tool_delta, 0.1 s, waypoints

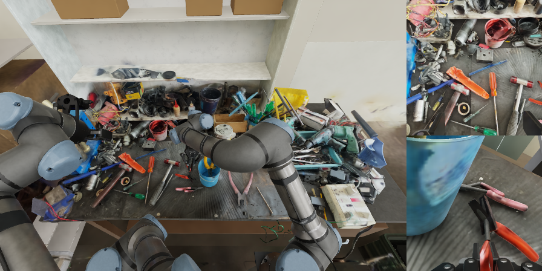R -93 892 515, -10 69 -72, -91 -35 -21, 14. L -395 502 416, -1 88 47, 100 0 1, 87. Camera 923, -2 76 65, 100 2 0

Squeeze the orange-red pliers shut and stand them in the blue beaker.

R506504496500501500519
